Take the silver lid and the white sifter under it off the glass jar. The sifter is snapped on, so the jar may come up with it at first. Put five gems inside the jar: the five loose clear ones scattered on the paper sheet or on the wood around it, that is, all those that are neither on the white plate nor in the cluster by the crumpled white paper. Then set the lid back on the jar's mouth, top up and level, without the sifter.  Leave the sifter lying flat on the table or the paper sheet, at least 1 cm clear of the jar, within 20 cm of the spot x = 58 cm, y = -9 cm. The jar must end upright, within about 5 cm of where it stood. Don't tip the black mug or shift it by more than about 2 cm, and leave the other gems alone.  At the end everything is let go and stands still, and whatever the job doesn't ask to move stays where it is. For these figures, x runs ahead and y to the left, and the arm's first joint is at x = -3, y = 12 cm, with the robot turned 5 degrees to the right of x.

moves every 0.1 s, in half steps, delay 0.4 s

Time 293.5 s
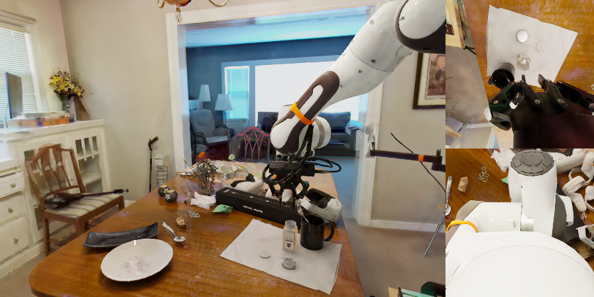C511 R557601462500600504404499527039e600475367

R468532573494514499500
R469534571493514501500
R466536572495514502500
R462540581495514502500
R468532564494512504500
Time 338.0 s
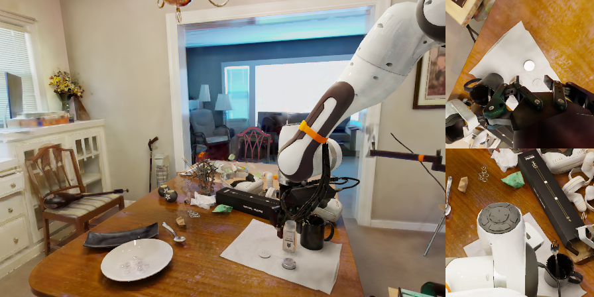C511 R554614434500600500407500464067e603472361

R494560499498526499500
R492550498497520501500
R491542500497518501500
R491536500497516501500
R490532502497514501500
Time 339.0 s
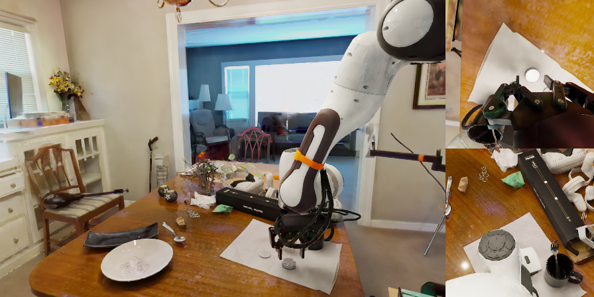C511 R554632431501600501400501492067e594477370

R490522506
R490518506
R492512507
R490510506
R490508506
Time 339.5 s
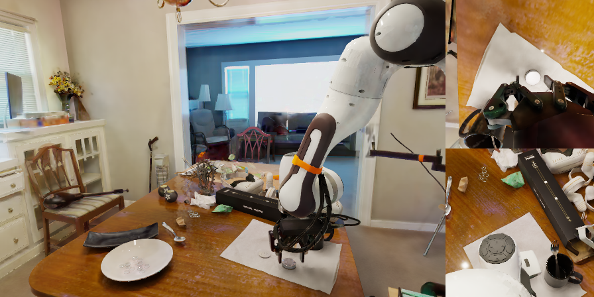C511 R554634431500600501400500495067e592478372

R493508506
R495508506
R499506506
R501504503
hold
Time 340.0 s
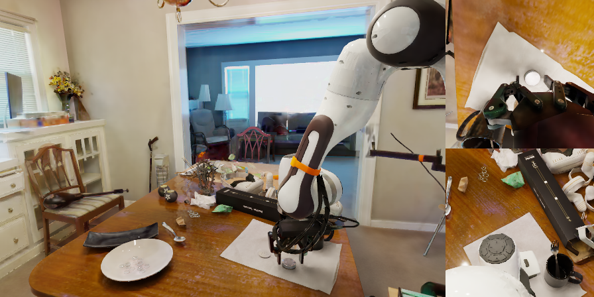C511 R553635431500600501400500496067e591479373

hold
hold
hold
hold
hold
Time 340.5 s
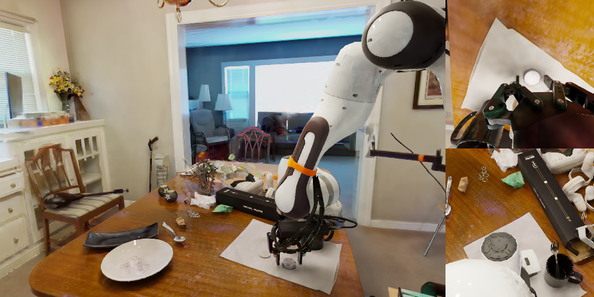C511 R553637432499600500400499495067e590480374

hold
hold
hold
hold
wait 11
R503500499501500498460
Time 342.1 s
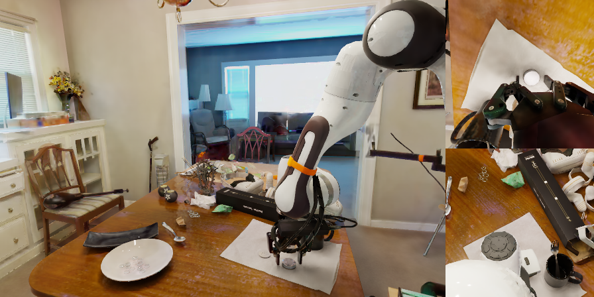C511 R553636432500600499400499495067e590480374

R503502499501500498460
R503502499501500498460
R502502501501500498460
R502502501501500498460
R503502499501500498460
R503490499500500500460
R501478498500502500460
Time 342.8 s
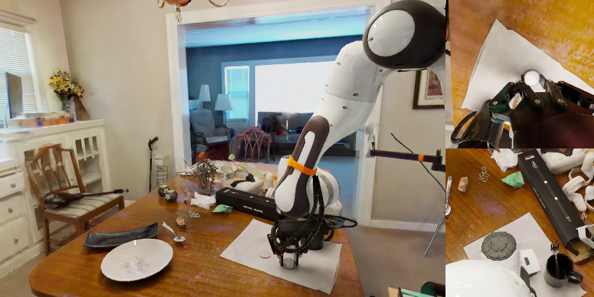C511 R553636432500600499400500495043e590480374

R500444500
R500412500
R500378500
R498354499
R505360513
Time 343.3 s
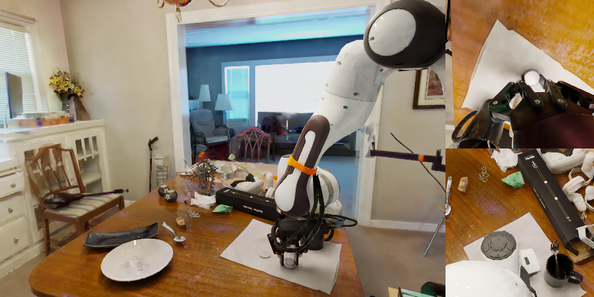C511 R553635432500600499400500494042e592479372

R509374528
R516408556
R518438579
R519462591
R520482593
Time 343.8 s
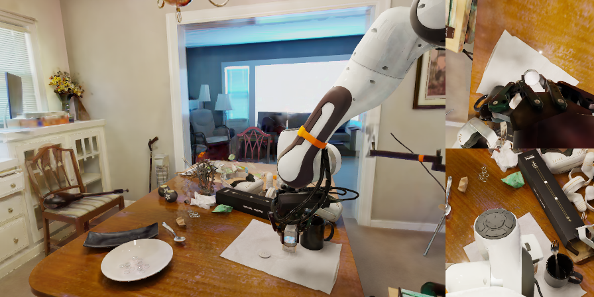C511 R553615433500600499400500495042e603473361

R516496589
R510506582499494497490
R503510563499494497490
R499522550
R495528539
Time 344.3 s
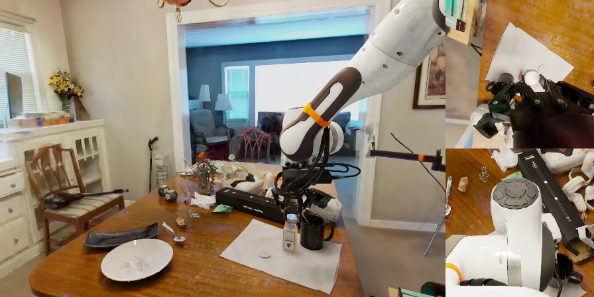C511 R558602444499600500400499497042e608471358

R494532532
R494532532
R492530532
R490530531
R488530530
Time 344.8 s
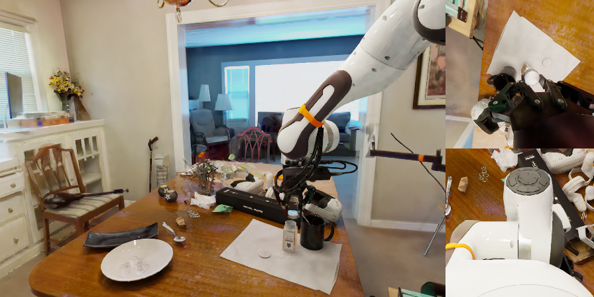C511 R560604450501600500400501496042e605472362

R487528527
R487522527
R487516527
R487512527502498505490
R487510527502498505490
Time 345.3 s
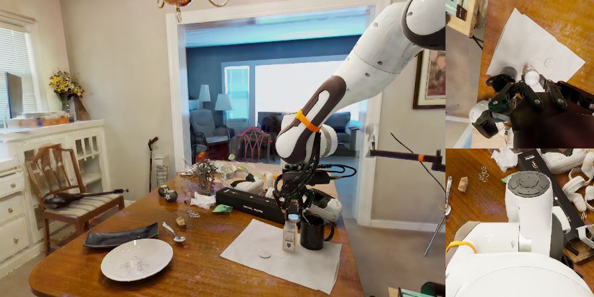C511 R560607451502600499400502496042e603473365

R490510522
R493508514
R495506506
R495502502
R496498498
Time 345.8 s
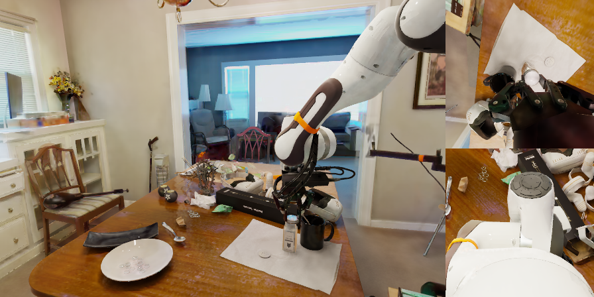C511 R560609453500600500400500496042e601474366

R499496497
R502496496
R502498496
R502498496
R502498496
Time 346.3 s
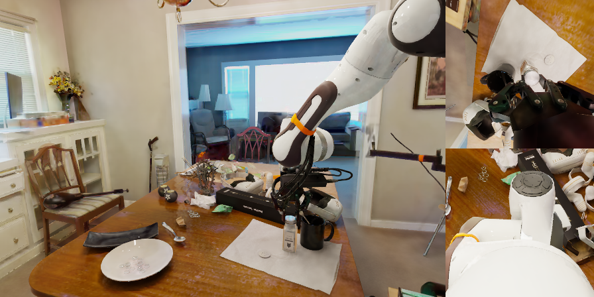C511 R559610455500600500400500495042e600475368

R502498496
R502498496
R502498496
R502498496
R502498496
R502498496
R502498496
R502498496
R502498496
R502498496
R502498496
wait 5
R500504500
R501508498
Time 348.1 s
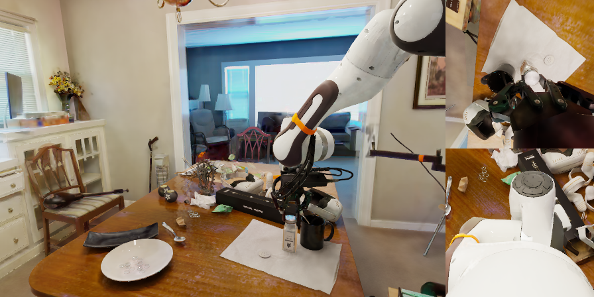C511 R559610454500600500400500495042e600475368

R500508500
R500506500
R498504504
R498504504
R498504504
R498504504
R498504504
R498504504
R498504504
R498504504
R498504504
R499504502
R499504502
R499504502
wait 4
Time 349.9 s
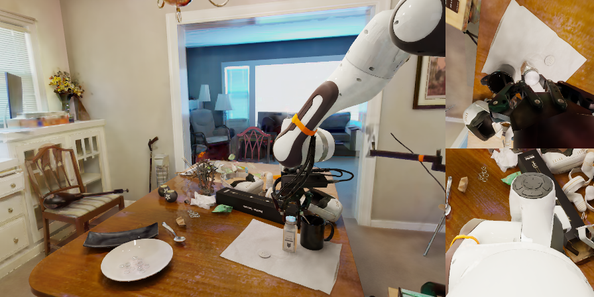C511 R559611454500600500400500495042e600475368

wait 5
R501504498
R503508495498500499490
R503510495
R502514496
R497516501500498500490
R496518503
R497520501
R498514499
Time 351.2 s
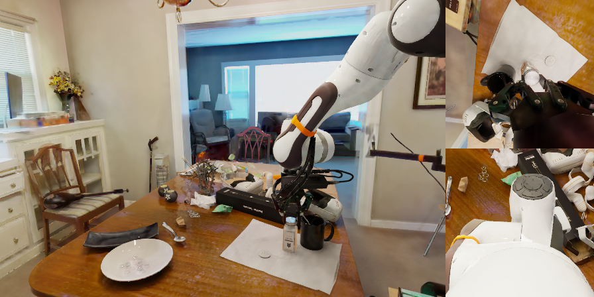C511 R559612454500600499400500495042e600475369

R498510499
R498504499
R498504499
R498504499
R498504499
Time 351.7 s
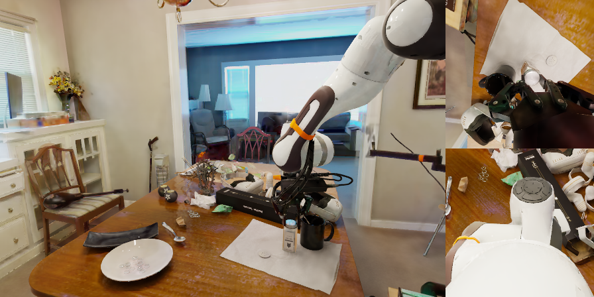C511 R559614454500600500400500496042e599476370

R498504499
R498504499
R498504499
R498504499
R498504499500500500525
R501504498500502500525
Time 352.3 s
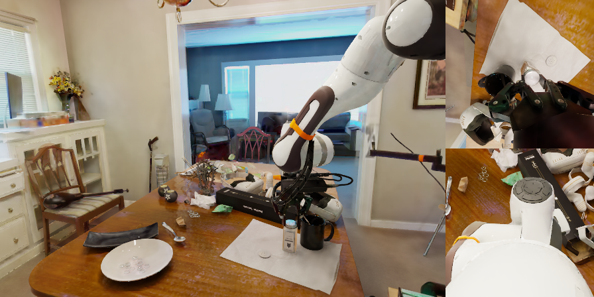C511 R559614454500600500400500495042e598476370

R501504498500502500525
R500502500500500500517
R500482500500500500508
R500464500
R501442498
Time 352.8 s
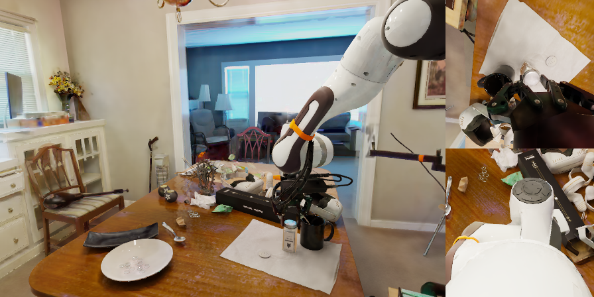C511 R559615454500600499400500494054e598476370

R505424494
R509402485
R516388481
R531384457
R546386435
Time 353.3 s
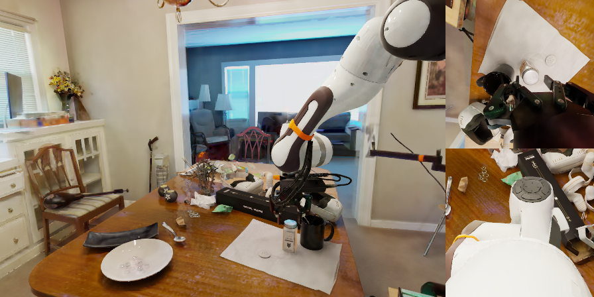C511 R558613455499600500400499494067e599476370

R550408431502504496500
R550430431502506496500
R543456445502506496500
R536476462501506494500
R530486474501506494500
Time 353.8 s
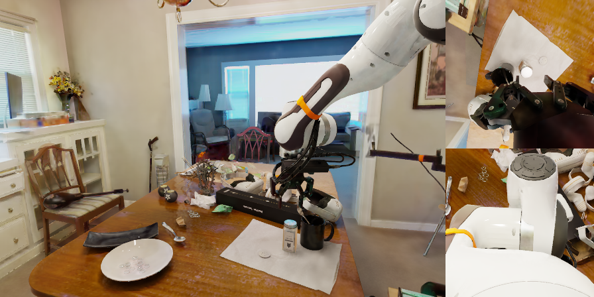C511 R558597452498600499400498492067e606472361

R526492481501504494500
R525492485501504494500
R524490487501504494500
R521490488500504496500
R515490492
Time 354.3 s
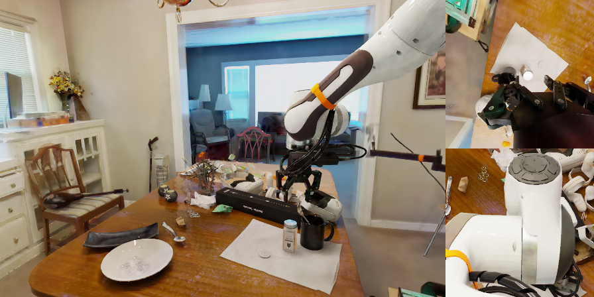C511 R561591446497600499400497493067e614470352

R509494495
R504498497
hold
hold
R496502503
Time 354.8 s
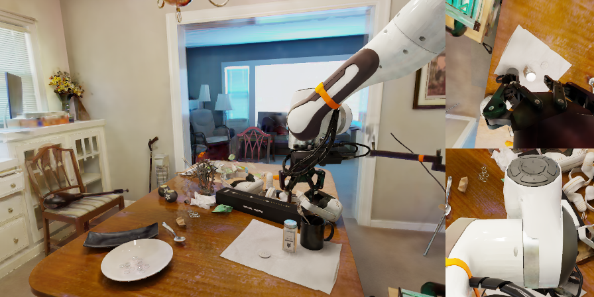C511 R564590444500600500400500495067e615470351

R496502503
R496502503
R496502503
R496502503
R496502503
R496502503
R496502503
R498502504
R498502504
R498502504
R498500504
R497500505
R497498505
R498498504
hold
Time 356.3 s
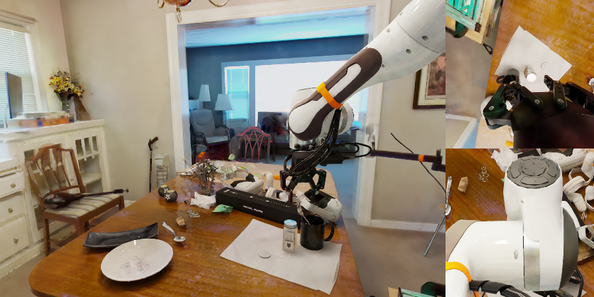C511 R564590444500600499400500495067e616470350

hold
hold
hold
hold
hold
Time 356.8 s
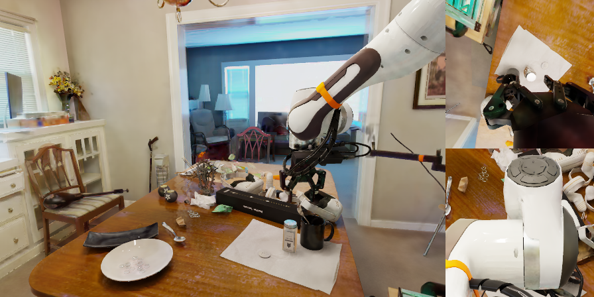C511 R564590444500600500400500495067e616470350

hold
hold
hold
hold
hold
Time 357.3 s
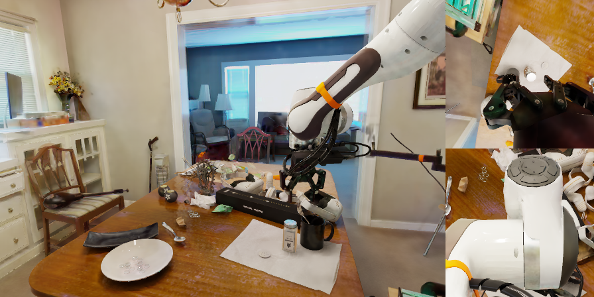C511 R564590444500600500400500495067e616470350

hold
hold
hold
hold
hold
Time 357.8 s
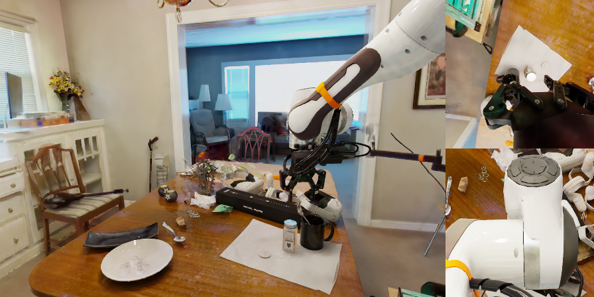C511 R564590444500600500400500495067e616470350

done
